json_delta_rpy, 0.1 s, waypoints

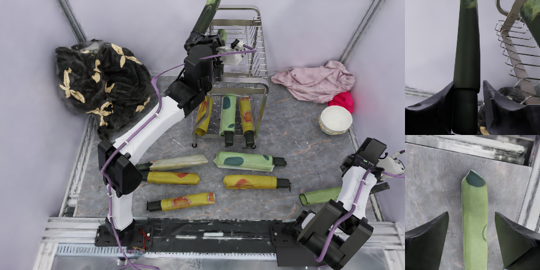R 154 -508 98, 10 -62 -78, -99 -16 1, 63. L 499 37 442, 99 -11 3, 0 -31 -95, 35. Camera -158 12 962, 51 2 -86, 0 -100 -2

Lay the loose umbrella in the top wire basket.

{"right": {"position": {"x": -0.1, "y": 0.1, "z": -0.1}, "rotation": {"roll": -0.1, "pitch": 0.0, "yaw": -0.4}}, "left": {"position": {"x": -4.7, "y": -1.4, "z": -14.6}, "rotation": {"roll": -9.4, "pitch": 5.2, "yaw": -1.2}, "grip": 0.28}}
